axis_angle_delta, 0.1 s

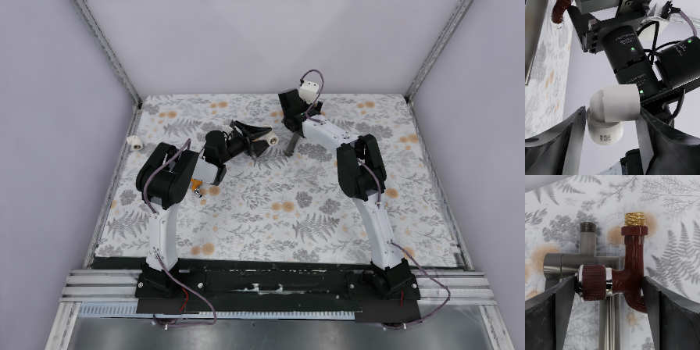R 595 -114 67, 80 -34 -49, -40 -92 -1, 69. L 453 24 128, 62 -79 -2, 18 12 98, 49. Camera -108 17 853, 49 2 -87, 1 -100 -2

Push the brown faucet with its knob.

right position: -0.3 0.2 -3.1; rotation: -0.15 0.99 -0.08 1.8; gripper: 4.8
left position: 0.0 0.0 0.0; gripper: 0.6
